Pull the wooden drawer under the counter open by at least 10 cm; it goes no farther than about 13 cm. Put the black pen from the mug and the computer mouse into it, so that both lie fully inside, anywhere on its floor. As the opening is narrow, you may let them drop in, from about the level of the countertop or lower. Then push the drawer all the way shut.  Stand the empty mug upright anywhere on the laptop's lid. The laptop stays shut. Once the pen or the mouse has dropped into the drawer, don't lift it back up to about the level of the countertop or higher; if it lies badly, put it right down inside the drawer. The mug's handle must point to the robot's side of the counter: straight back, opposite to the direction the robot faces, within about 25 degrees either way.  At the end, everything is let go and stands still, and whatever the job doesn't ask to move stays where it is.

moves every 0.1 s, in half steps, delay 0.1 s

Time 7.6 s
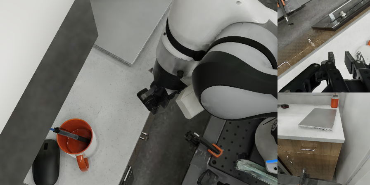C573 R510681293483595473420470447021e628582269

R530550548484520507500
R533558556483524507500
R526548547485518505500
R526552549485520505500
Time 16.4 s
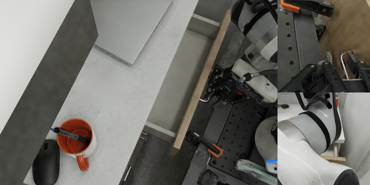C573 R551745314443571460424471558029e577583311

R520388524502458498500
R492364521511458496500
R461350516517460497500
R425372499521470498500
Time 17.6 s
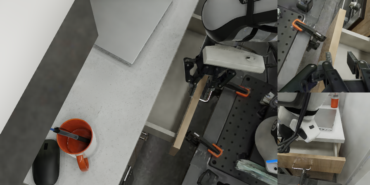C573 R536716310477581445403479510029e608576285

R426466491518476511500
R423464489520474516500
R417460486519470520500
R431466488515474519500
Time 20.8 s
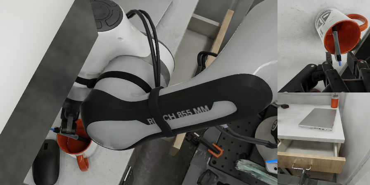C573 R459685285472593477500476403029e585576283

R461480491508486510500
R467482494507490509500
R470484495505492507500
R476486496505494507500
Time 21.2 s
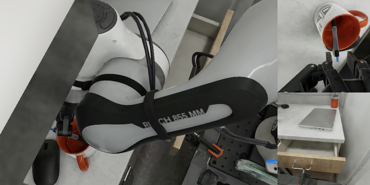C573 R456684285471593478504478403029e583577283

R478486496505496507500
R478484496503496507500
R480484497503496505500
R482488497
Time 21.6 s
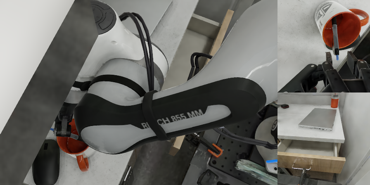C573 R455683284470593478506479402029e583577283

R488492498
R494498499
hold
hold
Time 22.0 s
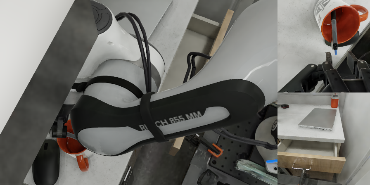C573 R454682284469593479507480402029e582577283

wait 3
R498514498
R496524497
R495532495
R497528493
R497526493
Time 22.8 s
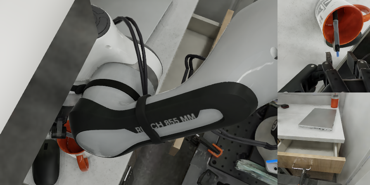C573 R453685284470593479507481402029e581577283

R497522491
R497520491
R497520491
R497520491
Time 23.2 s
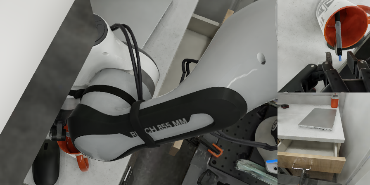C573 R452688284470593480507481402029e578578283

R497520491
R499514492
R501508492
R501502492
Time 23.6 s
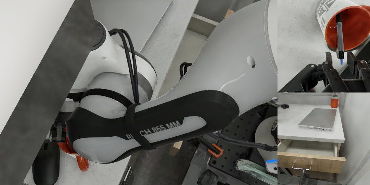C573 R451691284470593480508482402029e576578283

R501500492
R503500494
R505500497
R504500499
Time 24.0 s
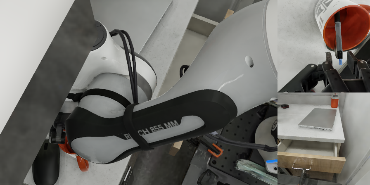C573 R451691283470593479507480402029e576579283

R504502499
R504500499
R504500501
hold
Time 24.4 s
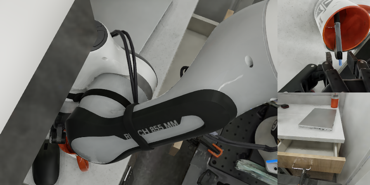C573 R451691283469593479507480402029e576579283

hold
hold
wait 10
R500500500500500500470
R500500500500500500470
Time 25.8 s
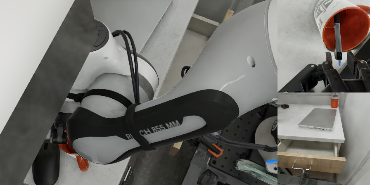C573 R452691283469593479507480402028e576578283

R500500500500500500473
R500500500500500500482
R500500500500500500488
R500500500500500500488
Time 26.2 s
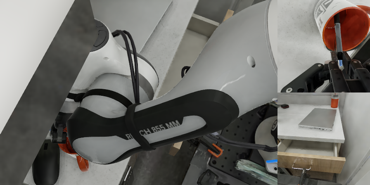C573 R452691283469593479507480402012e577578283

R500500500500500500488
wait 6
R497466506495500503490
R494430511489500506490
R491398515484500507490
R493378517483500507490
R491372517481500507490
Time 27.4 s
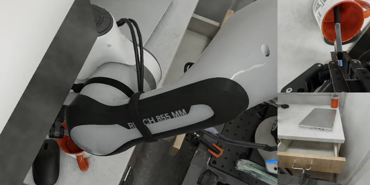C573 R451683284466591475507476403012e580577283

R491374517479498506490
R492412511485498504490
R493450505490498500490
R494484499
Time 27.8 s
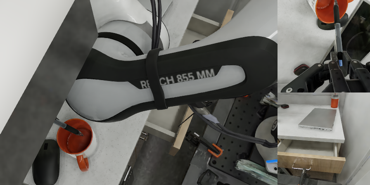C573 R450667286462587469508469405012e587576284

R492500497
R492502497
R492502499
R490500500
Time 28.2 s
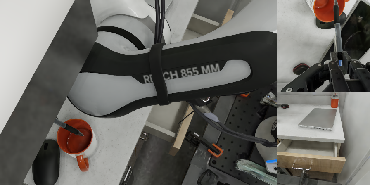C573 R451665286462586467508468406012e588576284

R489500502
R491502505
R495502503
hold
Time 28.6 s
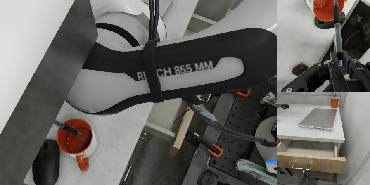C573 R450665286463586466509467406012e587576284

hold
hold
hold
hold
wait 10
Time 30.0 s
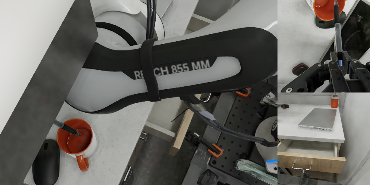C573 R449665287463586466509467406012e586576284

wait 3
R528502513497514493490
R554500528492528486490
R576498540487540481490
R591494548486546477490
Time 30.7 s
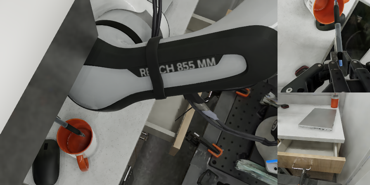C573 R452665288463587466501464407012e589576284

R597498551488550476490
R597502549488550474490
R595512547488550474490
R593520547488550474490
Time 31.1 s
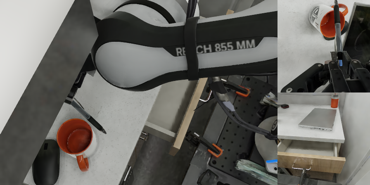C573 R463665294465588467480458412012e597575284

R589528546488552474490
R587534546488552474490
R586540545488552474490
R586544545488552474490
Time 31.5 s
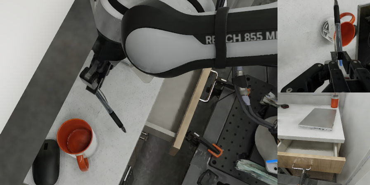C573 R477669301468589467451455425012e606576282

R586546545488552474490
R584546545488550474490
R584546545488550474490
R581546547488550474490
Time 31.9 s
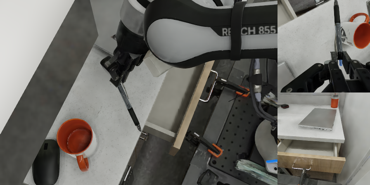C573 R489676307472590467430457443012e610576280

R581546547488552474490
R581546547488552474490
R582546545488552474490
R582546545489550472490
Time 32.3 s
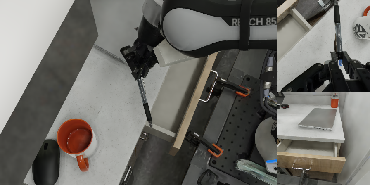C573 R500683313474591467414463465012e613577278

R582546545487550471490
R582546545487550471490
R581546547486552473490
R581546547489552472490
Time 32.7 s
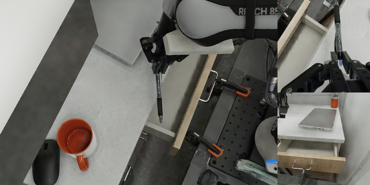C573 R511690318477591465405471487012e613577277

R581548547489552472490
R581548547487550471490
R577550546487550471490
R575554548485550471490
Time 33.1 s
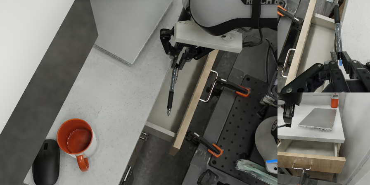C573 R523697324479591464403483516012e612577276

R563568543487544471490
R552578539490536476490
R537574533494526479490
R521572530498516486490
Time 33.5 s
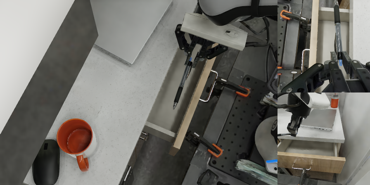C573 R533705328480590461407495535012e609576279

R508566526500510490490
R498560522501508492490
R495554519503506496490
R493548517
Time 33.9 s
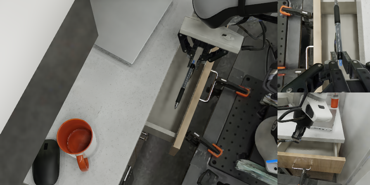C573 R535713329482590460408499540012e603575284

R493540515
R493536515
R493532515
R493532515
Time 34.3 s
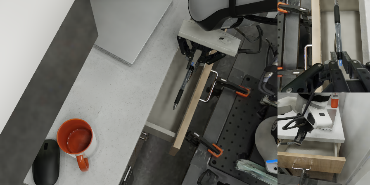C573 R535718330482590460409500541012e599575287

R493532515
R493526515
R494520513
R493516515
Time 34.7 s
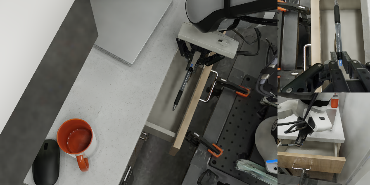C573 R535721330482590460409500541012e596576289

R493512515
R493510515
R493510515
R494510513
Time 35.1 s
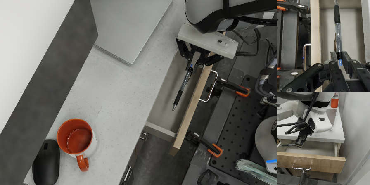C573 R535721330482590461409499541012e596576290

R494506509
R495504507
R495500505
hold
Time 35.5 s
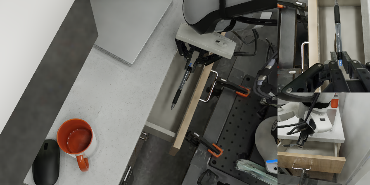C573 R534723331482591462409500541012e594576291

hold
hold
hold
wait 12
R503452494503508494519
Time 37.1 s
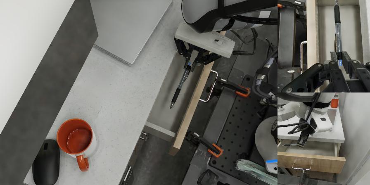C573 R534723332482591462409500541012e595576291

R503406492508516491519
R478378476512522488519
R452368463519528487511
R437396453519526487500
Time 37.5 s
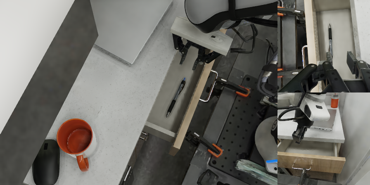C573 R531712330483592464412502547030e601576284

R436430450517522487500
R437460453515520486500
R459484468510514488500
R450488473510514488500
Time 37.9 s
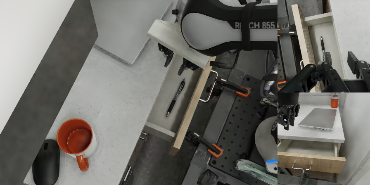C573 R520700322484595473418502557031e610577274

R439486477512518488500
R424480473514520488500
R436486481512516490500
R430490480512514490500
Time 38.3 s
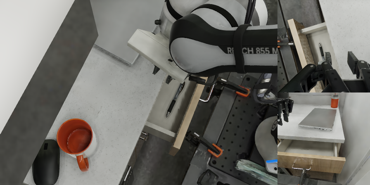C573 R512696316486596477423504563031e609577272

R426494481512516490500
R415494475514518488500
R428498481512514490500
R423500478510514490500
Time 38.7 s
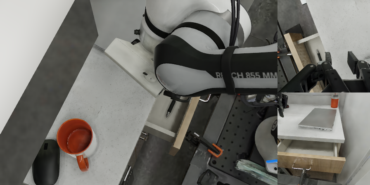C573 R503693311488598483428504569031e606576272

R419500478510514490500
R407498472512516490500
R423500478510512492500
R417502473507512493500
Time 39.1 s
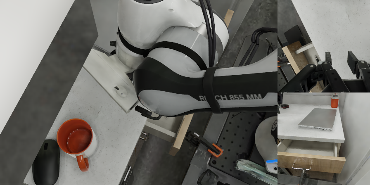C573 R494691305491599488433503574031e600576273

R413502473507512493500
R404500467510514492500
R421502474507510493500
R418504470506512491500
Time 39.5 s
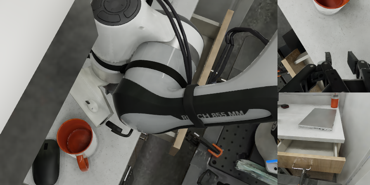C573 R484690300493599492438502578031e593576276

R416502467506512491500
R411500464506512491500
R420502468504510490500
R428504471503510492500
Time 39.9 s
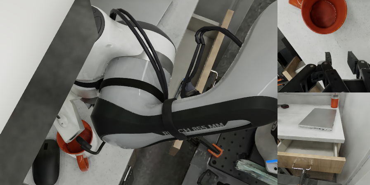C573 R475689296494600496442500582031e587576279

R435506477503508492500
R441506480503508492500
R447506481503506492500
R452506484503506494500
